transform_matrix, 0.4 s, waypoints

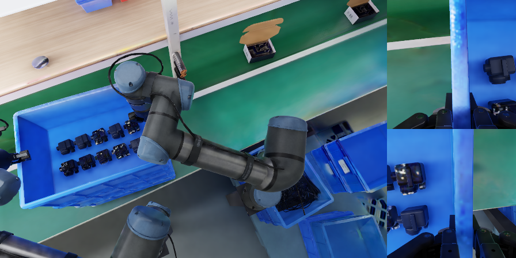R 424 48 496, 2 0 -100, -9 -100 0, 17. L 464 510 492, 27 -3 -96, -8 -100 0, 18. Camera 91 20 1270, 29 -12 -95, -39 -92 0
right matrix: 0.996 -0.086 0.017 0.424 -0.086 -0.996 -0.001 0.048 0.017 0.000 -1.000 0.496; gripper: 0.017
left matrix: 0.959 -0.082 0.270 0.464 -0.078 -0.997 -0.026 0.510 0.271 0.003 -0.962 0.492; gripper: 0.018

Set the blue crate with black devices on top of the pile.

right matrix: 0.996 -0.086 -0.025 0.426 -0.086 -0.996 0.007 0.048 -0.025 -0.005 -1.000 0.511; gripper: 0.000
left matrix: 0.970 -0.083 0.230 0.467 -0.079 -0.997 -0.025 0.509 0.231 0.006 -0.973 0.510; gripper: 0.000
